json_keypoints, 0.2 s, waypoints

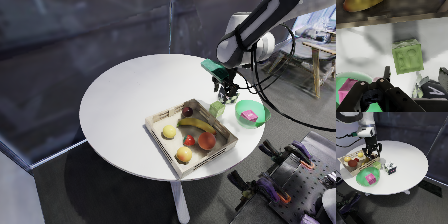R 548 -82 114, -1 0 -100, 98 -22 -1, 71. Camera 217 496 613, 55 -44 -70, -61 -79 2
{"arm": {"points": [549.6, -81.4, 233.5, 503.8, -71.7, 114.0, 592.8, -92.0, 113.1]}}

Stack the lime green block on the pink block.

{"arm": {"points": [548.4, -83.0, 202.4, 502.3, -82.1, 82.5, 593.7, -84.4, 82.3]}}
